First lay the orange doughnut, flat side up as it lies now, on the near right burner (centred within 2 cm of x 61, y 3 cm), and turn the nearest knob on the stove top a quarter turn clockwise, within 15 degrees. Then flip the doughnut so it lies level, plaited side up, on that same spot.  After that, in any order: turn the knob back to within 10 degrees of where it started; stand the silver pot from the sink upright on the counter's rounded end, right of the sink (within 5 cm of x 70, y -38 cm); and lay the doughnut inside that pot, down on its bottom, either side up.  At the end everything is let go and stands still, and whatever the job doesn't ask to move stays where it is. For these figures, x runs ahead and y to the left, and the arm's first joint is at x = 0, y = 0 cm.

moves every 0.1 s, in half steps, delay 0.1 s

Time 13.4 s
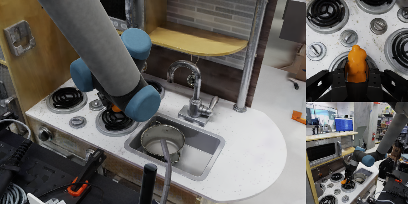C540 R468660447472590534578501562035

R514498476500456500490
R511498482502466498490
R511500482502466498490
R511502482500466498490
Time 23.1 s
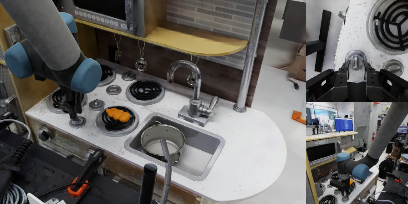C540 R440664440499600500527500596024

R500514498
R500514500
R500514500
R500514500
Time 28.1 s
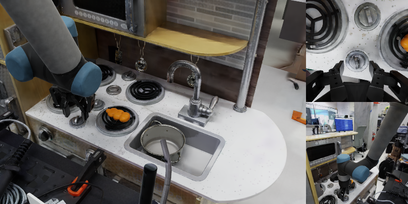C540 R439665440499600500595501469052

R516460501523480508510
R520460499531472511505
R524458500536468512500
R528460501540464515500
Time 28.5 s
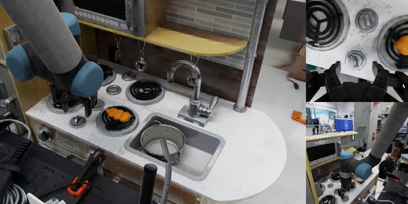C540 R441661440495599509597507477062

R532462501542464515500
R536466502544462516500
R538468500544462516500
R540474501546460516500
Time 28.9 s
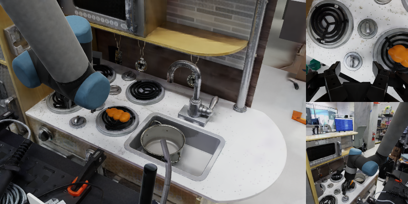C540 R445657440486596524598516494062

R543478499548458516500
R545484499550458517500
R545490499550458519500
R545494497548458518500
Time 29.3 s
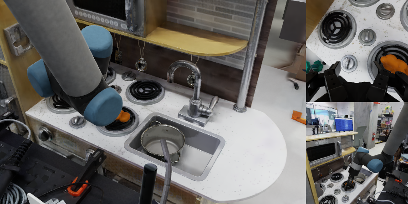C540 R451654440474588539596522514062

R545498497546460518500
R547500498546460518500
R547500498546462516500
R547500498546462516500
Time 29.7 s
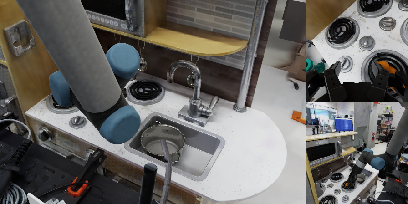C540 R456654439460578549590525535062

R547500498546462516500
R547500498544462518500
R547502498544464518500
R536502500534472514500
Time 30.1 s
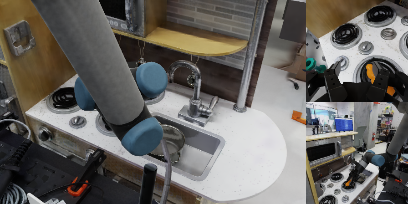C540 R461653439447565554582523553062

R536502500532474514500
R535502500531474511500
R531502499529478511500
R531502499529478511500
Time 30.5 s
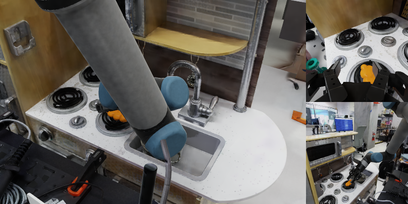C540 R465653439437555555574519565062

R529502499527478511500
R529502499527478511500
R525502498523482508500
R523502498521484508500
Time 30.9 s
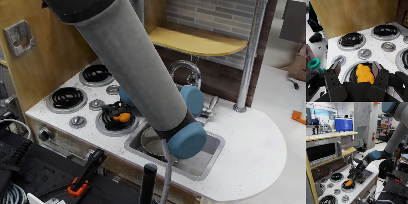C540 R469653439430546555567515573062

R520502499519484507500
R520504499519486507500
R518504499517486507500
R518504499517488507500
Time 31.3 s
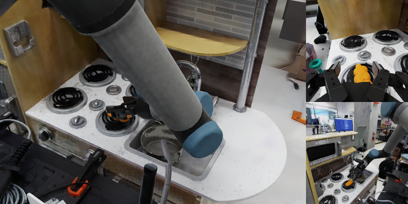C540 R471653439425540553561511578062

R514504498513488506500
R514504498513490504500
R512504500511490504500
R511506498510492504500
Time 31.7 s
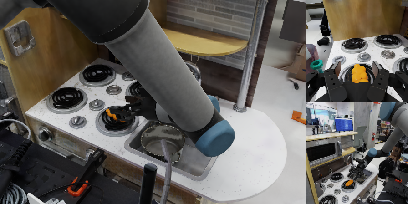C540 R473653439422535552557507582062

R511506498510492504500
R509506497508492503500
R509506497508492503500
R509508495508492503500
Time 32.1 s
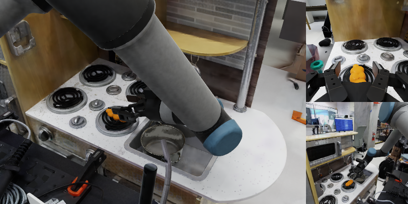C540 R474652439420532551555505583062

R507508495508492503500
R507508495508492503500
R507508495508492503500
R507508495506492501500
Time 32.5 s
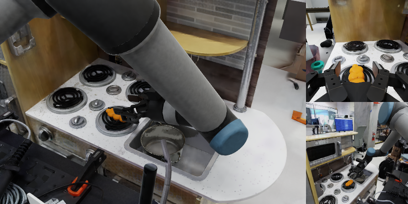C540 R475652439418529550553503585062

R507508495506492501500
R507508495506492501500
R507508495506492503500
R505508495506494503500
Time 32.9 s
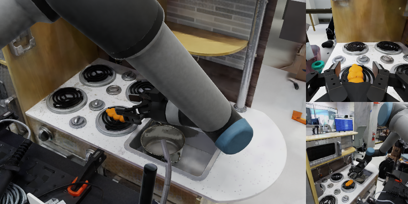C540 R476652439417527548551501586062

R503508494504496503500
R501508496
R499508496
R499508496
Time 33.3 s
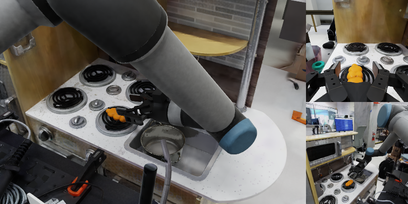C540 R477652439416525548550500587062

R499506496
R499506496
hold
hold
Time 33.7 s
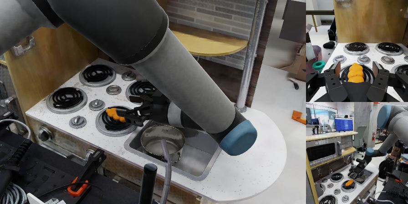C540 R476653438416525547549500587062

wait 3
R495506505
R491514507
R484522509
R482526511
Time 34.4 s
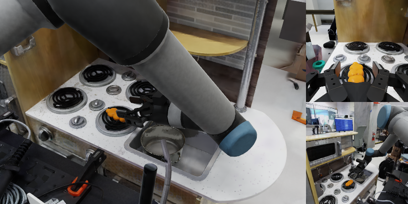C540 R476654438416526547549500587062

R480526513
R480524513500500500500
R480522513
R482520513
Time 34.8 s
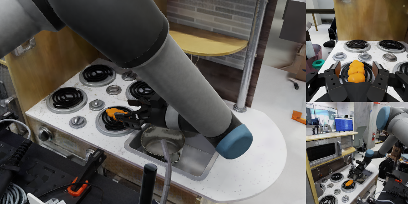C540 R475658439416526547548500587062

R482518513
R484518513
R484516511
R486514512
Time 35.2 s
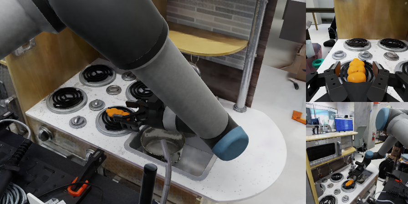C540 R473660440416526547548500588062

R486512510
R486510510
R488508508
R488508508
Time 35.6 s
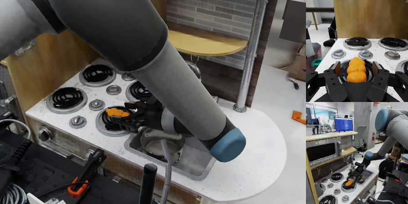C540 R472661440416526547548500588062

R490506509
R490506509
R490506509
R490506509
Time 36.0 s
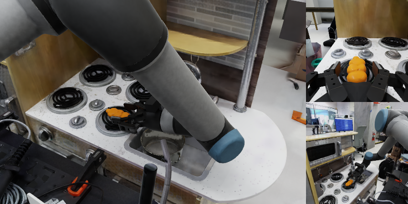C540 R472662440416526547548500588062

R490506509
R490508509
R490508509
R490508509
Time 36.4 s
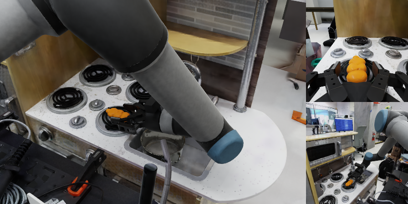C540 R471663441416526547548500588062

R490506509
R492506509
R492506509
R492504509
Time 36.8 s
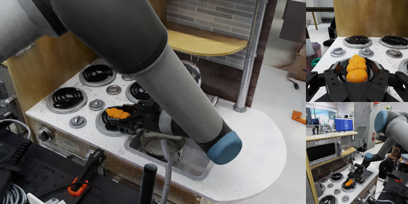C540 R471664441415526547548500588062

R495502507
R495500507
R495500507
R495500507
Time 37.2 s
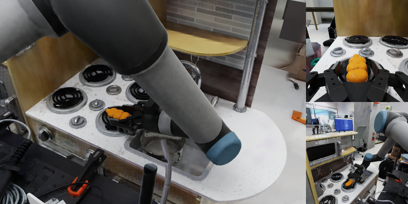C540 R470664441416526547548500588062

R497500506
hold
hold
hold
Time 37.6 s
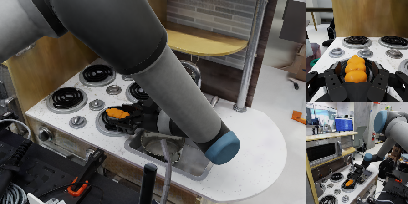C540 R470664442416526547549500587062

hold
R500500498500498500460
R500500498500498500460
R500500498500498500460
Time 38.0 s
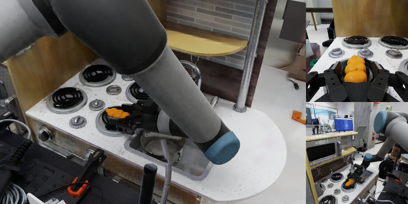C540 R470664442416526547549500587062

hold
R500500498500498498460
R500500498500498498461
R500500498500498498464
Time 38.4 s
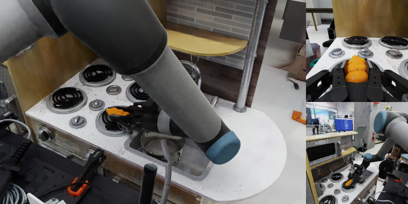C540 R470664442415525547549500587036

R500500498500500500464
R500500498500500500465
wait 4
R498488498498500498490
R496476497497502495490
R494466497495504493490
R496456497493506491490
